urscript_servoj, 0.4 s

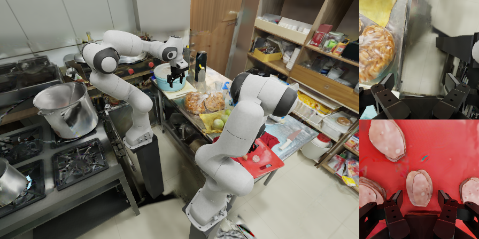R joints 2 16 7 -146 -4 161 -27, 438 -250 36, -2 1 -100, -10 -100 -1, 58. L joints 0 -40 1 -154 1 113 45, 330 335 314, -1 0 -100, -100 0 1, 85. Camera -389 -502 976, 49 55 -67, 74 -67 0
servoj([0.0315, 0.2826, 0.1269, -2.5558, -0.0721, 2.8165, -0.4658]) # right
rq_move(82) # right
servoj([0.0001, -0.6977, 0.0155, -2.6797, 0.0089, 1.9700, 0.7938]) # left
rq_move(0) # left

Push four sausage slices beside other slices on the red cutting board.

servoj([0.0650, 0.3038, 0.0908, -2.5469, -0.1155, 2.8441, -0.4353]) # right
rq_move(81) # right
